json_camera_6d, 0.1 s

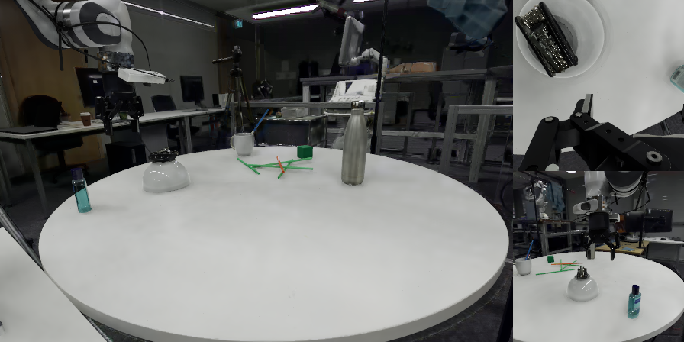R -383 -107 817, -1 97 25, -38 23 -89, 87. Camera 300, -3 -96 -28
{"arm": {"position": [-0.383, -0.107, 0.817], "rotation": [0.924, 0.104, -0.367, -0.381, 0.232, -0.895], "gripper": 0.087}}

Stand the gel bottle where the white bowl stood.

{"arm": {"position": [-0.433, -0.085, 0.743], "rotation": [0.726, 0.171, -0.666, -0.687, 0.227, -0.690], "gripper": 0.088}}
